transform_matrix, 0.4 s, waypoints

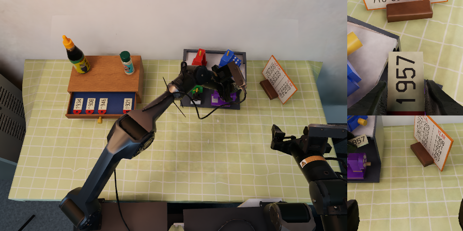R 218 -301 243, 82 -4 -57, -6 -100 -1, 83. L 435 -182 121, 24 -68 -69, -95 -30 -4, 29. Camera -13 19 861, 40 2 -91, 2 -100 -1
right matrix: 0.573 -0.055 0.818 0.218 -0.037 -0.998 -0.042 -0.301 0.819 -0.007 -0.574 0.243; gripper: 0.083
left matrix: 0.178 -0.955 0.239 0.435 -0.668 -0.295 -0.683 -0.182 0.723 -0.038 -0.690 0.121; gripper: 0.029

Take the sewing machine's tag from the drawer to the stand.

right matrix: 0.572 -0.055 0.818 0.218 -0.038 -0.998 -0.041 -0.301 0.819 -0.007 -0.574 0.243
left matrix: 0.200 -0.958 0.207 0.429 -0.698 -0.288 -0.656 -0.177 0.687 -0.013 -0.726 0.110; gripper: 0.000
